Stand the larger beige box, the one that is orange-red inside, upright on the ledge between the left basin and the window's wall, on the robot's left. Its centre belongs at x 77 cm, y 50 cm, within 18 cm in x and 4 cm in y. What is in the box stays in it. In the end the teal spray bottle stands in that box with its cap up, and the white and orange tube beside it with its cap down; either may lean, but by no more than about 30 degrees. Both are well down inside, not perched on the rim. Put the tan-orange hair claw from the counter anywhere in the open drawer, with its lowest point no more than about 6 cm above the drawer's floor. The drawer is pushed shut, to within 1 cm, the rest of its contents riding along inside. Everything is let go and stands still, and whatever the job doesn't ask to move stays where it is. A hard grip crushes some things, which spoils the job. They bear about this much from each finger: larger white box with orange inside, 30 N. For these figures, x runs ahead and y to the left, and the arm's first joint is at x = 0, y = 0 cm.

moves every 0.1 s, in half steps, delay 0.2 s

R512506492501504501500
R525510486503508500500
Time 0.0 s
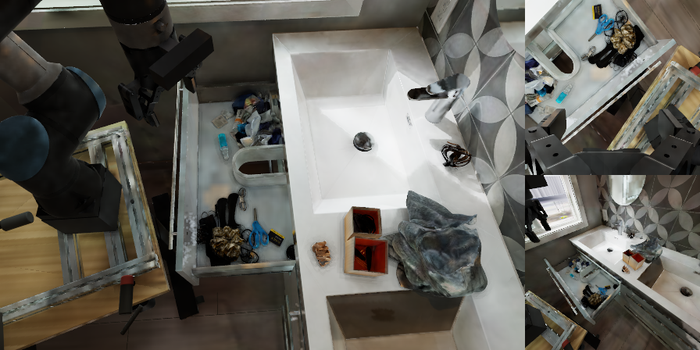C563 R464620346500600500439500421085

R557524467504518502500
R579534453507526502500
R606546436510536505500
R618550428511540506500
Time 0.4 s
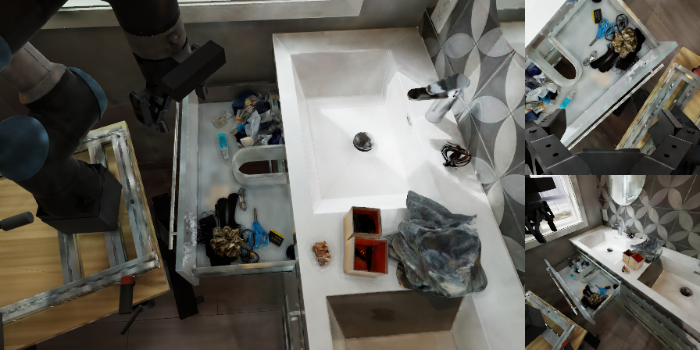C563 R472623341499600503432502427085

R625554424511542506500
R625556424513540505500
R624556425513540505500
R624556425513542505500
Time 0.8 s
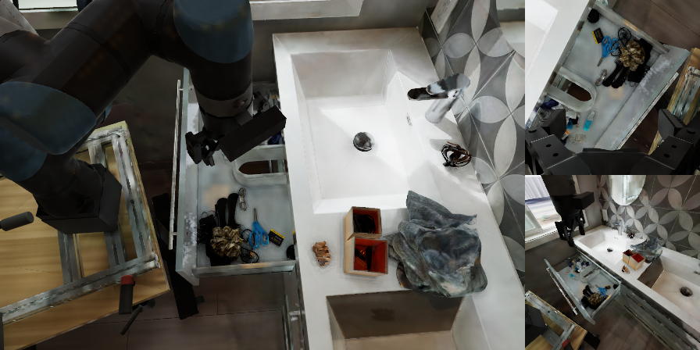C563 R498633326498599511414504449085

R624554425511542506500
R624554425511542506500
R627556425511542506500
R624556425513542505500
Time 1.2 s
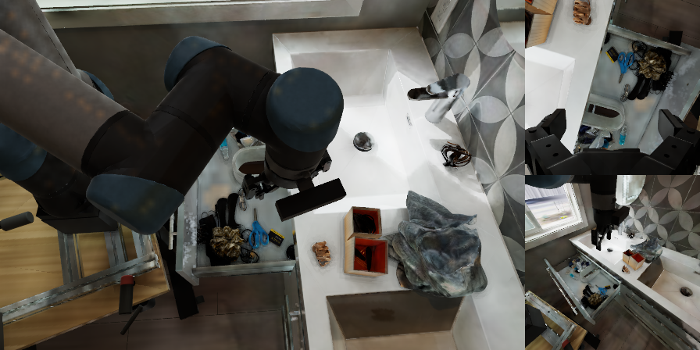C563 R521643312499598519404504474085

R625556424513542505500
R624556425513540505500
R612554433511538506500
R599550439510534505500
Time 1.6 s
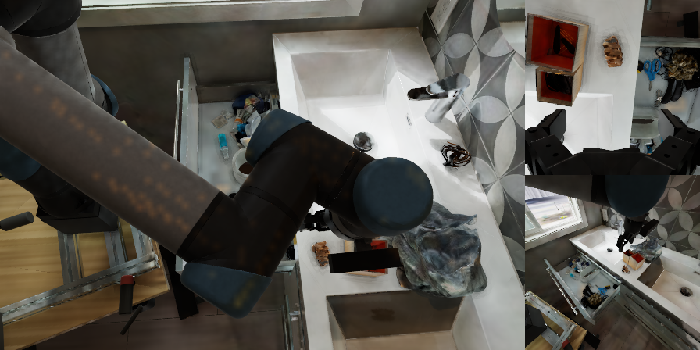C563 R542651299502597525400503497085

R569536456507524505500
R547526471506516503500
R519514488503508503500
R506510495
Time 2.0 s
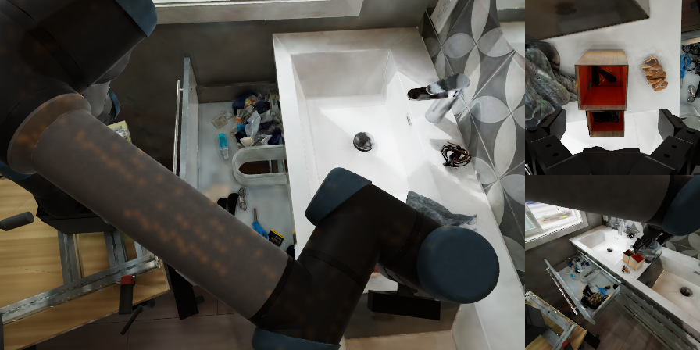C563 R557657290505596529401501515085

R497506500
R497506500
R497506500
R497506500
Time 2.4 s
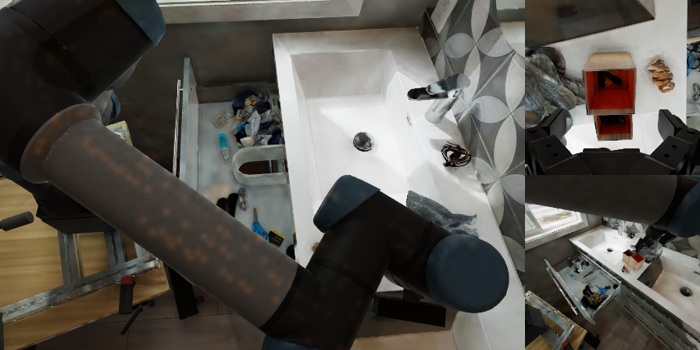C563 R558658290505596529401500516085

R497504500
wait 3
R504516504500498500500
R508530509497496500500
R511558517
R510576526497496500500
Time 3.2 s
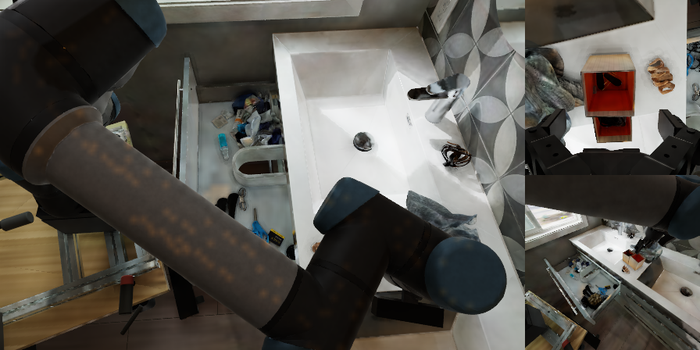C563 R558661290504596529401500515085

R507578526
R506564522
R502544514
R502534514
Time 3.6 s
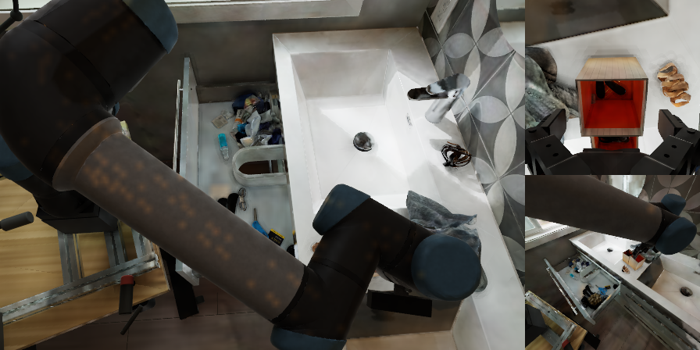C563 R559674294504596528401500514085

R502518509
R503508506
R501500504
R501500504
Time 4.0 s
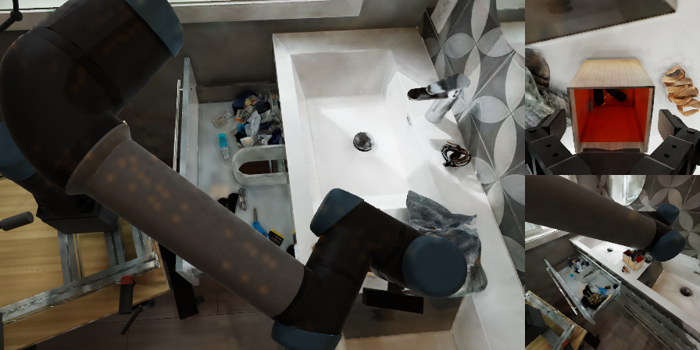C563 R559678295504596528401500514085

R503498503
hold
hold
hold
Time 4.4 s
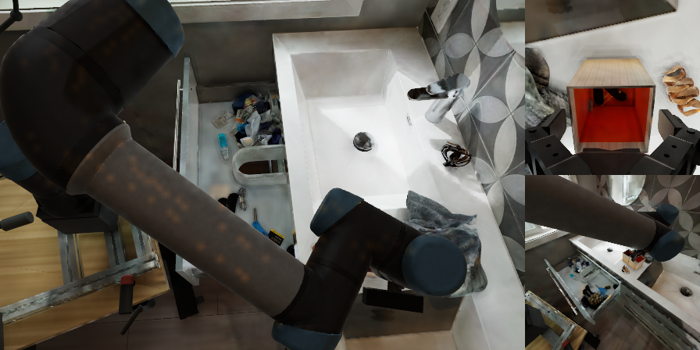C563 R559678295504596528401500513085

hold
R500498500500500500484
R500498500500500500484
R500498500500500500485
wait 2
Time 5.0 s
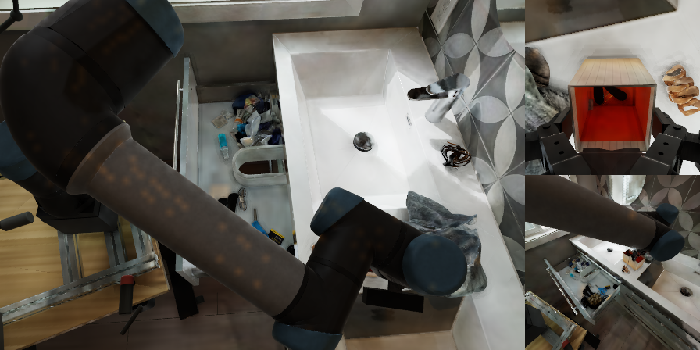C563 R559678295504596528401500513069

hold
R501486499
R500474497
R497438497
R494412497
R493392495
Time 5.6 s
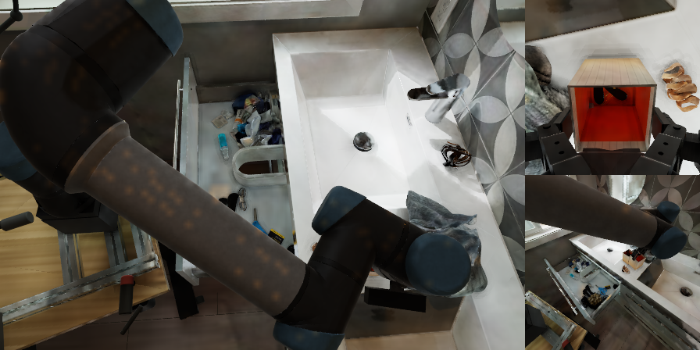C563 R559672296503596528401499513069

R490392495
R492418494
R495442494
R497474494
